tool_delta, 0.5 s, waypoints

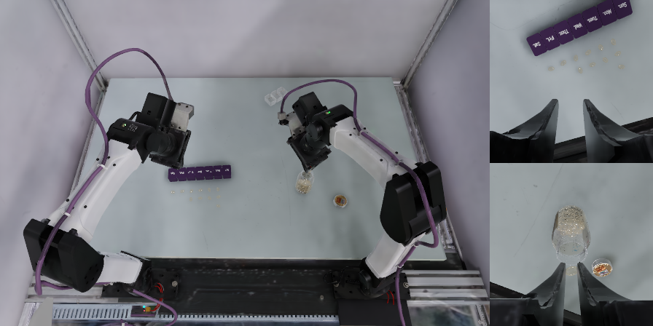R 168 838 481, -14 96 23, 83 -1 56, 12. L -191 766 459, 16 87 46, 94 0 -34, 24. Camera 963, -1 86 51, 100 1 0

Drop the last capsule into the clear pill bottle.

R503500508503503496489 L500500500500500500501
